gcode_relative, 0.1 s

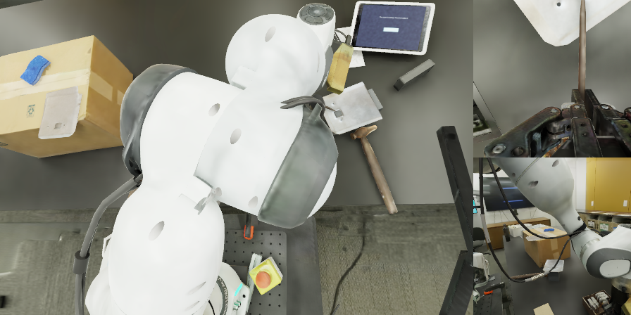R 583 -259 167, 1 3 -100, -96 29 0, 10. Camera 147 -203 954, 28 20 -94, 3 -98 -20

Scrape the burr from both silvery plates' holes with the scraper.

G91 G1 X-0.3 Y-0.6 Z-0.1 A0.3 B-0.1 C0.2 S0.0
